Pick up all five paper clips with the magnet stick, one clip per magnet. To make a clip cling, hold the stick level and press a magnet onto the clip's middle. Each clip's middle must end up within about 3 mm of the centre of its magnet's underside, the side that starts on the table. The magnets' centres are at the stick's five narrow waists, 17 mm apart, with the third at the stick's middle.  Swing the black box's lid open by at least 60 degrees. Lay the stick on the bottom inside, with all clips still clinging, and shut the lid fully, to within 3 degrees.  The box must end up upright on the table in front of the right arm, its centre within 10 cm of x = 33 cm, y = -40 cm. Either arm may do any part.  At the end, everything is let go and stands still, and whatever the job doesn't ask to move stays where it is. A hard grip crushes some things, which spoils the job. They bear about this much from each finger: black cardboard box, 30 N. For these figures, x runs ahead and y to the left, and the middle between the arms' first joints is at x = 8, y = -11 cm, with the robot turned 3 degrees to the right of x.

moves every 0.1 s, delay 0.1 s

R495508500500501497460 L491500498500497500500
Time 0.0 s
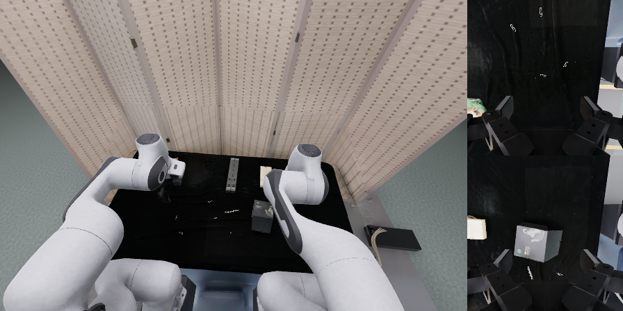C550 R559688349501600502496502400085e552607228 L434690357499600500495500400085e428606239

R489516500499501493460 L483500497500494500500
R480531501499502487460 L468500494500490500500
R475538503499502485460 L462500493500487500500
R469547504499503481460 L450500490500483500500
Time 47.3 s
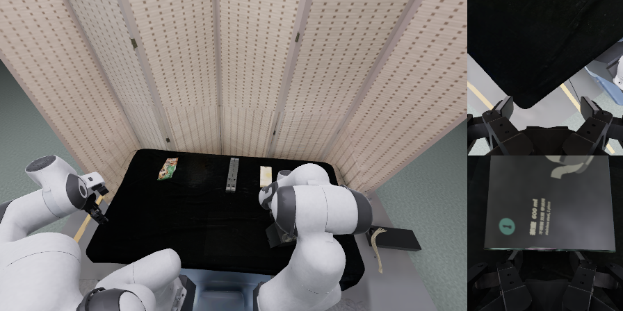C550 R570758350506594466402500481060e553606300 L368690330499600499574500432085e441608237

R498488513
R497475517499500500525
R497466516499500500525
R498456511500500500521
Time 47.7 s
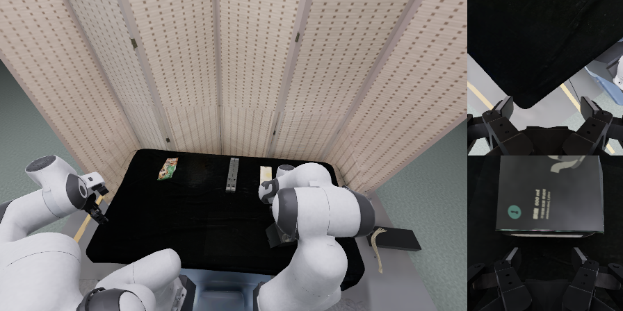C550 R569752355506594466402500481068e553605297 L368690330499600499574500432085e441608237

R499451506500500500513
R499457502
R500465503
R500480502
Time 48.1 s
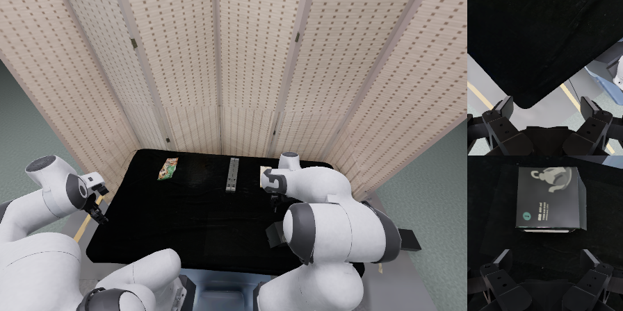C550 R569733358506594466402499481085e556601285 L368690330499600499574500432085e441608237

R500487501
R500494500
R500498500
hold
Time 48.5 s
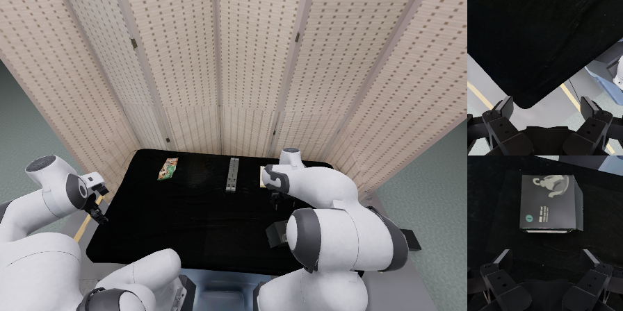C550 R569728358506594466402499481085e557600282 L368690330499600499574500432085e441608237

hold
hold
hold
hold
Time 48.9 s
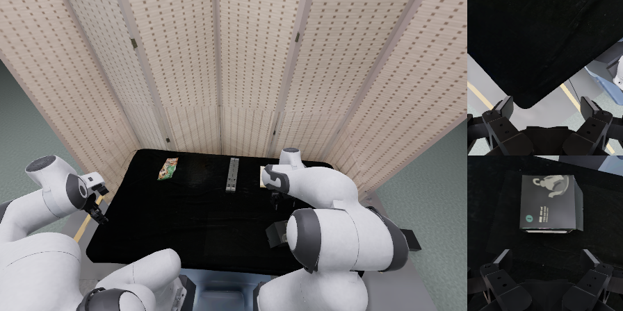C550 R569728358506594466402499481085e557600282 L368690330499600499574500432085e441608237

hold
hold
hold
hold
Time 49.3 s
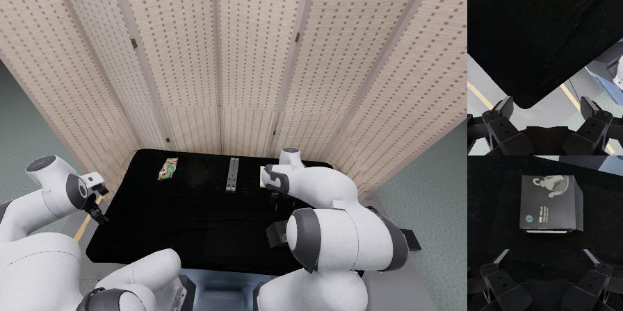C550 R569728358506594466402500481085e557600282 L368690330499600499574500432085e441608237

hold
hold
hold
hold
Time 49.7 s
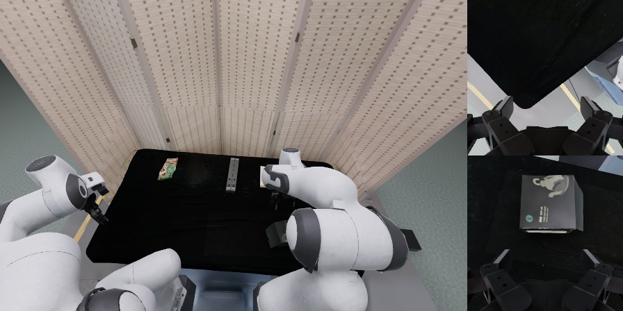C550 R569728358506594466402500481085e557600282 L368690330499600499574500432085e441608237

done
